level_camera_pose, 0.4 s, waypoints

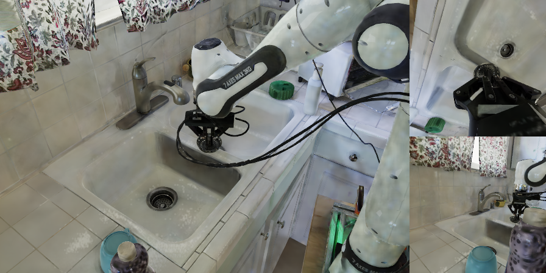R 15 681 829, 2 100 10, -100 2 5, 11. Camera 733, 0 62 78, 100 0 0
R504670457502600510400502505011

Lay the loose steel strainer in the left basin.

R496674446502599511401500513000
